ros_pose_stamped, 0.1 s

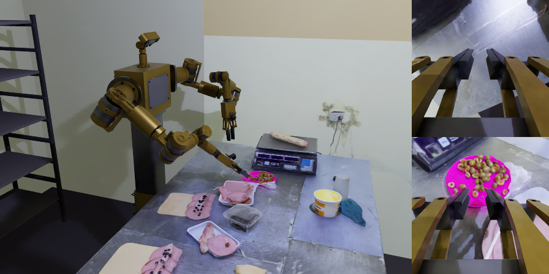R 529 11 48, 60 47 -65, 62 -78 0, 28. L 368 275 147, 13 -7 -99, -47 -88 0, 22. Camera 932 -1743 914, -32 88 -34, 94 34 0
right_pose: {position: {x: 0.5286, y: 0.0113, z: 0.0484}, orientation: {x: -0.858, y: -0.298, z: -0.395, w: 0.138}}
right_gripper: {position: 0.0278}
left_pose: {position: {x: 0.3684, y: 0.2748, z: 0.1470}, orientation: {x: 0.967, y: -0.243, z: 0.072, w: 0.019}}
left_gripper: {position: 0.0222}

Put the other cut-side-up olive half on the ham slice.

right_pose: {position: {x: 0.5283, y: 0.0114, z: 0.0481}, orientation: {x: -0.858, y: -0.297, z: -0.395, w: 0.139}}
right_gripper: {position: 0.0284}
left_pose: {position: {x: 0.3685, y: 0.2748, z: 0.1470}, orientation: {x: 0.967, y: -0.243, z: 0.072, w: 0.019}}
left_gripper: {position: 0.0235}
